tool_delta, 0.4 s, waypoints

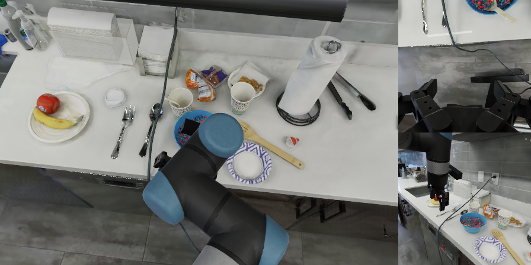R -48 698 241, -31 95 8, 93 31 -18, 85. Camera 950, 0 89 46, 100 0 0

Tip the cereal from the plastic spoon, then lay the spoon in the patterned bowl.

R548565551527529442500
